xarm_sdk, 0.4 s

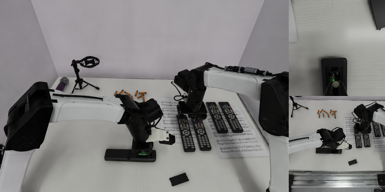R 336 -184 93, 4 -1 -100, -4 100 -1, 62. L 212 -13 63, 2 -29 -96, -100 5 -4, 9. Camera -176 7 670, 76 0 -65, 1 -100 2
right.set_servo_cartesian([336.1, -184.2, 93.0, -179.5, 2.2, -177.8])
right.set_gripper_position(561)
left.set_servo_cartesian([212.3, -13.1, 62.9, -177.7, -16.6, -93.3])
left.set_gripper_position(82)

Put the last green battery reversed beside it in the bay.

right.set_gripper_position(559)
left.set_servo_cartesian([212.2, -6.9, 38.5, -178.5, -13.6, -93.1])
left.set_gripper_position(0)
